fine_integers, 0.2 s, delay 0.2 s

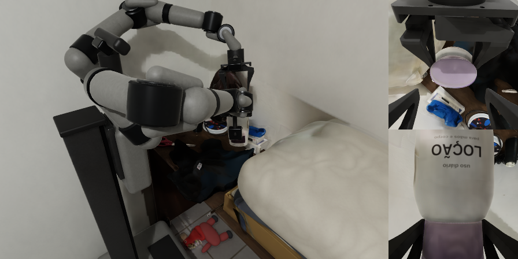R 358 -167 350, 67 51 -54, -67 72 -15, 59. L 370 -144 415, -10 -30 -95, -70 70 -15, 72. Camera -196 -680 763, 48 67 -56, 82 -58 0
35779,-16737,34967,-8736,19743,2703,5909,37004,-14378,41501,10808,-27016,3582,7213

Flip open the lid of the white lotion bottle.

35653,-16602,34834,-8833,19739,2794,1931,37044,-14581,40493,10590,-27092,3552,7366
